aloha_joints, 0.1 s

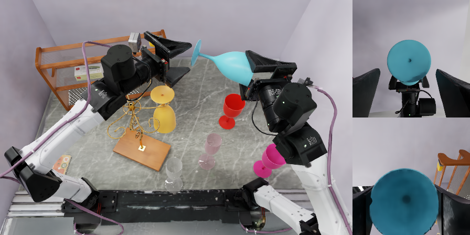R joints 26 47 73 -26 22 90, 262 -212 471, 100 6 0, 0 0 -100, 81. L joints -43 80 88 -8 6 -89, 292 -40 470, 66 -75 0, 0 0 100, 89. Camera -189 -3 949, 51 -2 -86, -1 -100 2
[-0.754, 1.400, 1.541, -0.141, 0.096, -1.562, 0.99, 0.455, 0.825, 1.278, -0.459, 0.386, 1.577, 0.90]

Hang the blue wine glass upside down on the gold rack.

[-0.754, 1.400, 1.541, -0.142, 0.096, -1.562, 1.00, 0.472, 0.824, 1.273, -0.456, 0.390, 1.565, 0.76]
